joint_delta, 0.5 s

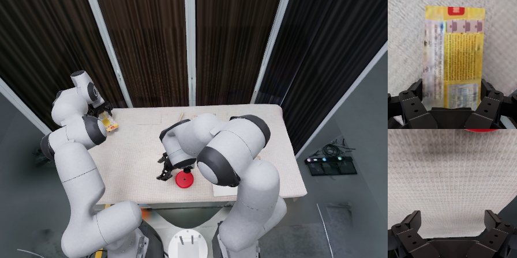R joints 30 12 11 -146 105 149 -11, 319 114 66, -1 69 -72, -100 3 4, 85. L joints 24 56 -9 -69 4 114 110, 686 459 40, -14 -11 -98, -66 75 1, 69. Camera -159 -43 1137, 56 -3 -83, -5 -100 0

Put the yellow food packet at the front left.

R515539508548527511466500 L502483498494498489499460
